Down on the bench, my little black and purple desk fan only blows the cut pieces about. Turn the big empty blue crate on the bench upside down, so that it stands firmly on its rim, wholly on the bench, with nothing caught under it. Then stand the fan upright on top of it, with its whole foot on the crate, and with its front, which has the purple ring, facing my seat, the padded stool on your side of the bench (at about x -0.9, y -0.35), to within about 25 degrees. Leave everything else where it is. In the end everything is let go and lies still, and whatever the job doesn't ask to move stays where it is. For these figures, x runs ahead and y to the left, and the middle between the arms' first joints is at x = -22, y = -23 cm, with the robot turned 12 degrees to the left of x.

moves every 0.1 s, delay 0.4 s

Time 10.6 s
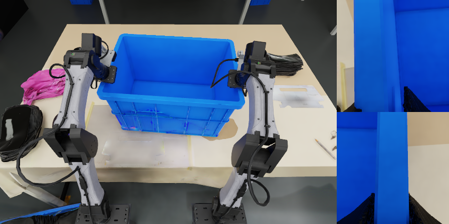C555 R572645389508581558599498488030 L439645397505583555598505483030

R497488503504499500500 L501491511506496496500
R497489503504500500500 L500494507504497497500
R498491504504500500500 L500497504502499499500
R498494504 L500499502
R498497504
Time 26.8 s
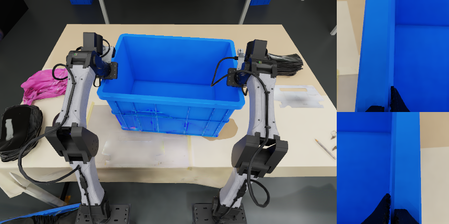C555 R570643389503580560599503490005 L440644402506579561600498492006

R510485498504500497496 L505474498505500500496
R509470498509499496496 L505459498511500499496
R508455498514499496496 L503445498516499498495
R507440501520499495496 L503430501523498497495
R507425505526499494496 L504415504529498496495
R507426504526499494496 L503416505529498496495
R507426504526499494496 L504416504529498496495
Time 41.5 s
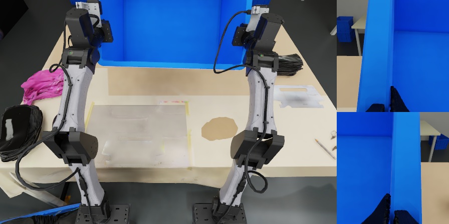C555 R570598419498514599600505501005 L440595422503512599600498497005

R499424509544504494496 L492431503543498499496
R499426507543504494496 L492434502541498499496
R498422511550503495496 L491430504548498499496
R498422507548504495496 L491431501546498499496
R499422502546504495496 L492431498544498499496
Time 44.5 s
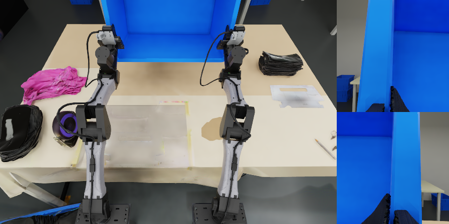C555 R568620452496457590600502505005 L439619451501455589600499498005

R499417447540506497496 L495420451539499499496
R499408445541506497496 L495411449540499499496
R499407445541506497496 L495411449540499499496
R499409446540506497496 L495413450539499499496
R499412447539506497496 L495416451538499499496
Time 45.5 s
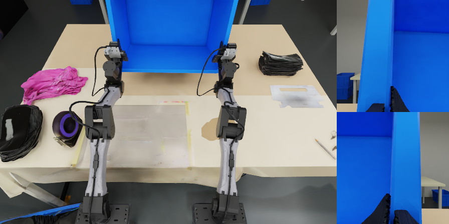C555 R569640457497456590600504505005 L439636456502455589600501498005

R502481476517505496496 L497490479516499498496
R502487479515504496496 L497496482514499498496
R503500486511504496496 L497509488510499498496
R503514492507504496496 L497523495507499498496
R503517494506504496496 L497526496506499498496
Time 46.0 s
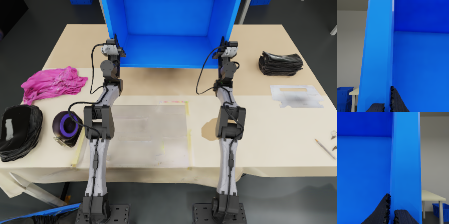C555 R568632454498447585600504505005 L438628452503445584600501498005

R504530499503504497496 L497536501502499499496
R504543503499503498496 L498542504499498500496
R505546504499502500496 L499539503498498502496
R506556506496501501495 L500544505496498503496
R506565507494501502495 L500550506494498504496
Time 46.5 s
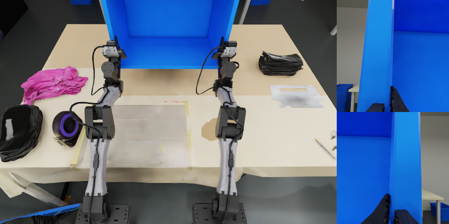C555 R567634454498449586600501503005 L437633454501447585600499497005

R506562505496501502495 L500548504495498504496
R506568505494501502508 L500553503494498504509
R506572504493501502500 L501557502492498504500
R506570499494500502500 L500555497493498504500
R502577497491497502500 L499566497489499503500
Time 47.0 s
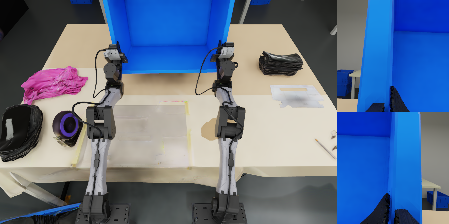C555 R567642458498459591600499502006 L437644458501457590600496497005

R498581500489493501500 L500573502484500502500
R498580504486492501500 L501572507481500502500
R498577507485492501500 L501570510480500502500
R498577508484492502500 L501570511479500502500
R498577508484492502500 L501569511479500502500
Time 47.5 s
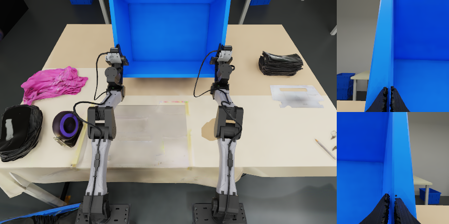C555 R568646457505458591600500494007 L438646456500453588600498499006

R498577508484492502500 L501569511479500502500
R498575509484492502500 L501568512479500502500
R498573510483492502500 L501566513480500502500
R498571512483492502500 L501564514480500501500
R498575508480492501500 L501568511477500501500
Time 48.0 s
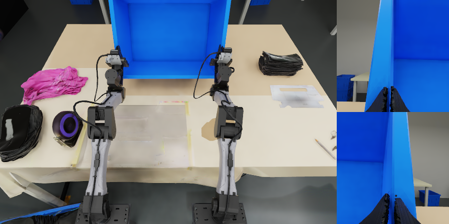C555 R568646456505457590600499494007 L438646455500452588600499499006

R497572509479493501500 L501566512476500501500
R497575507475495501500 L501569509474501501500
R498577507471496501500 L501571506473501501500
R498574509472497501500 L501569508474501500500
R498576508471497501500 L501571505474501500500
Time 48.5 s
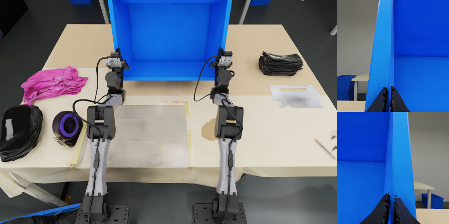C555 R568649453503453588600500497006 L438649452500453588600500499006

R498573511473497501500 L501568508476501500500
R498577507470497501500 L501572504474501500500
R499574510472498500500 L501568508476501500500
R499572512473498500500 L501566509477501500500
R499574510472498500500 L501569506476501500500
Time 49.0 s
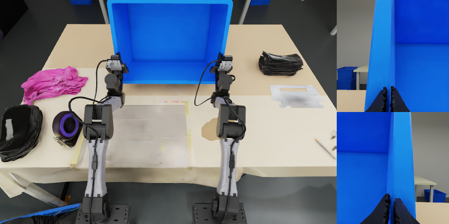C555 R568653449501457590600501499006 L438653449500460592600500500006

R499574510472498500500 L501569507476501500500
R499573511472498500500 L501567508477501499500
R499575510471498501500 L501570507476501499500
R499575510471498501500 L501569507476501499500
R499573511472498501500 L501568508477501499500
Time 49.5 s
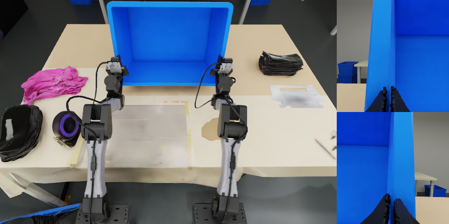C555 R568655447501461592600501499006 L438655447500464593600501500006

R499577509470498501500 L502572506475501499500
R499576510471498501500 L502571507475501499500
R499575511471498501500 L501570507476501500500
R499572513473498501500 L501567510477501500500
R499572513473498501500 L501567510477501499500
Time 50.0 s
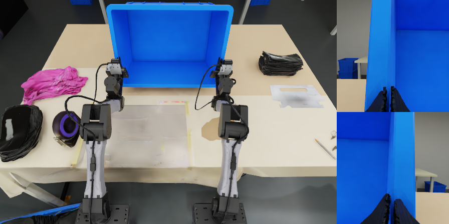C555 R568657445501464593600501500006 L438657446500467594600500500006

R499572513473498501500 L501567510477501499500
R499572513473498501500 L501567510477501500500
R499574511471499501500 L501569508476501500500
R499573511472499501500 L501567508476501500500
R499575510470499501500 L501569507475501500500
R499572511471499501490 L502567508475501500490
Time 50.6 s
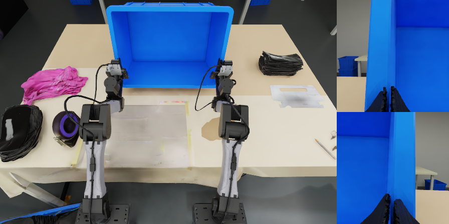C555 R568658444500465594600500500006 L438658445500468595600500500006

R499572512472499502495 L502566508476501500495
R499571513472500501495 L501565510476501500495
R499571514471500501495 L501565511476501500495
R499570517472500501495 L501565514476501500495
R500571517472500501495 L502564513476501500495
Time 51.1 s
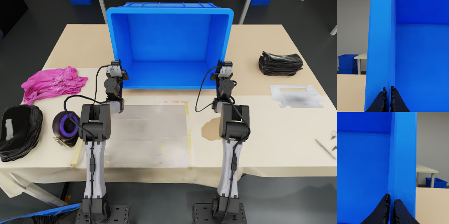C555 R568660443499467595600500501006 L438660444500470595600500500006

R500570520472500501495 L502564516476501500495
R499570520472500501495 L502564516476501500495
R500570523472500501495 L502564519476501500495
R499570521472500501495 L501564518476501500495
R499571520472500501495 L501565517476501500495
R499573518473500501495 L501566516477501501496
R499573518473500501495 L501566515477500501496
R499573518473500501495 L501566515477500501496
R499573517473500501495 L501566515477500501496
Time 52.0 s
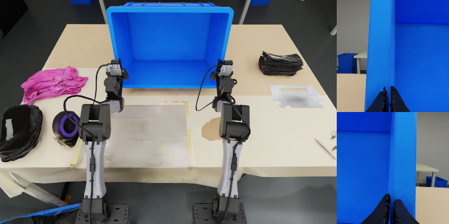C555 R568659444499469595600500501005 L438659445501471596600500499006

R499573517473500501495 L501567515477500501496
R499573516473500501495 L501567514477500501496
R499573516474500501495 L501567514477500501496
R499573515474501501495 L501567514477500501496
R499573515474501501495 L500567514477500501496
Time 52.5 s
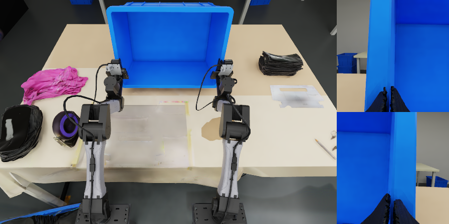C555 R568659445499469595600500501005 L438659445501471596600500499006

R499574514474501501495 L500567513478500501496
R499574514474501501495 L500567513478500501496
R500500500500500500495 L500500500500500500496
hold
R500503501 L500504501
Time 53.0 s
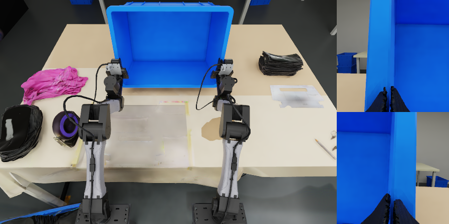C555 R568658445499469595600500502005 L438659445501471596600499499006

R500504501 L500505501
R500504501 L500504501498500500531
R500504501 L500504501498500500531
R500504501 L500504501499500500522
R500504501 L500503501
R500504501 L500502500
R500504501 L500502500
R500504501 L500504502496500500500
R500504501 L500505504493500500500
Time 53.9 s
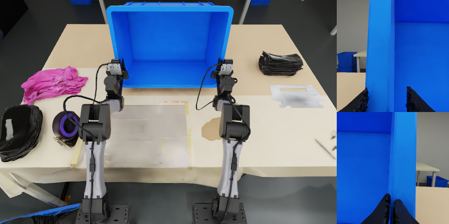C555 R568658445498469595600500502005 L438659446501472596600500499035

R500504501 L500506506486500500500
R500504501 L500503507483500500500
R500504501 L501495507480500500500
R500504501 L501482506481500500500
R500504501 L500469505483500500500
R500503501 L501462505486500499500
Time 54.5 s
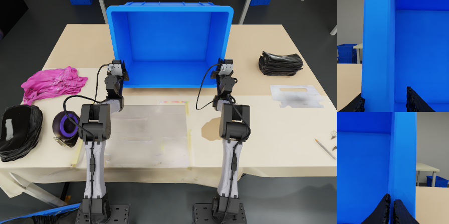C555 R568658445498469595600500502005 L438666447501483599600500499035

R500504501 L501462503489500499500
R500503501 L501467501490500499500
R500503501 L501469499495500499500
R500503501 L500467499
R500503501 L501462499504499499465
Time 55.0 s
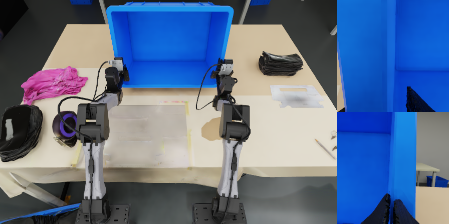C555 R568658445498469595600500502005 L438673450501513599600500499035

R500503501 L501456500507499499465
R500503501 L501452501509500499486
R500503501 L499451502509499499500
R500503501 L499452502509499500500
R500503501 L499453502509499500500
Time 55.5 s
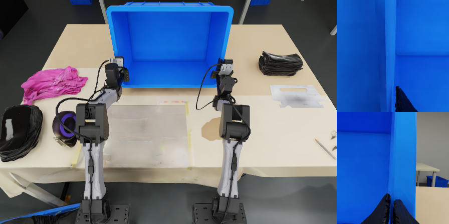C555 R568658445498469595600500502005 L438677449501527596600500499010

R500503501 L499454501510499500496
R500503501 L498455502510499500496
R500502501 L498456502511499500496
R499502501 L498457503511499500496
R499502501 L498458503512499500496
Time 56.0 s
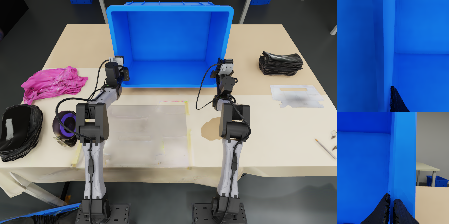C555 R568658445498469595600500502005 L438677449502529596600499498006

R499502501 L498459504512499500496
R499502500 L498460504512499500496
R498502500 L498462504512499500496
R498502500 L498463504512499500496
R498502500 L498464504511499499496
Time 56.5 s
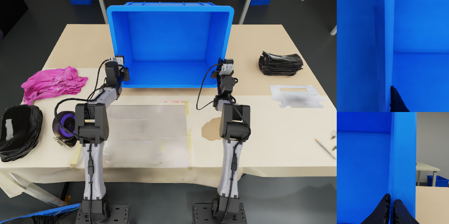C555 R569658445498469595600501502005 L439676449502531595600499498006

R498502500 L497466505511499499496
R499502500 L497467505511499499496
R500502500 L497469504511499499496
L497470504511499499496
R499502500 L497471504511499499496
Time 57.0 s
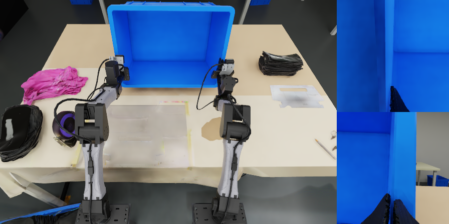C555 R569658445499469595600501502005 L439675449502531595600500498005

R499502500 L497471504511499499496
R499502500 L497471505511499499496
R499502500 L497472505511499499496
R499502500 L497472504511499499496
R499502500 L497472504511499499496
R499502500 L497472504511499499496
R499502500 L497472504511499499496
R499502500 L498472504511499499496
R499502500 L498472504511499499496
R499502500 L497472504511499499496
R499502500 L498472504511499499496
R499502500 L500500500500500500496
hold
R499502500
R499502500 L500501502
R499502500 L500503503
R498502500 L500503503
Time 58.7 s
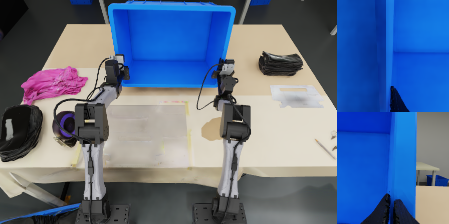C555 R569658445499469595600501501006 L439674448502531595600501498005

R499502500 L500503503
R498502500499500500530 L500503503
R498502500499500500530 L500503503
R498499500501497504521 L500503503
R494477498507494508500 L500502504504501502496
R493462496511493509500 L500507503503501503496
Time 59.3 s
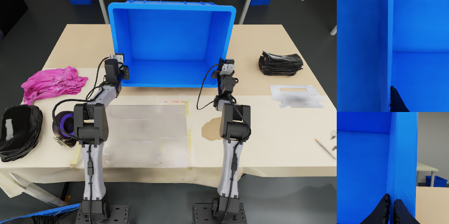C555 R570659445500470595600498499010 L439673448502532595600501498005

R494460496512493509500 L500506503503501503496
R494465495510494509500 L500509501504501503496
R495469494508494509500 L500510499505501502496
R495480492503495508500 L500515496507501502496
R495489490499496508500 L500519493508501502496
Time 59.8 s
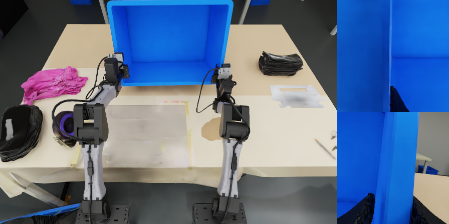C555 R571669446503480598600491495035 L439672448502532595600498499005

R495497488495496508500 L500524491509501502496
R496499487494497508500 L500526490510501502496
R496500488493497508500 L500528489511501502496
R496502489492497508500 L500529488512501502496
R497505490492498508500 L500530489511501502496
